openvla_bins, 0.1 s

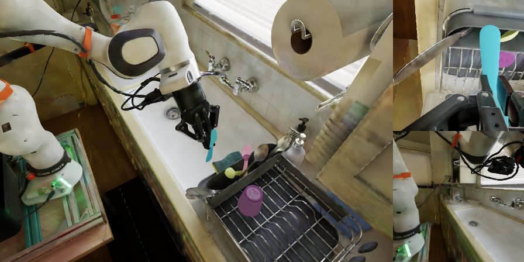R 31 32 593, 35 87 35, 77 -48 43, 14. Camera 934, 0 -65 -76

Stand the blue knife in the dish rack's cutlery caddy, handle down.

132 137 122 127 128 128 0
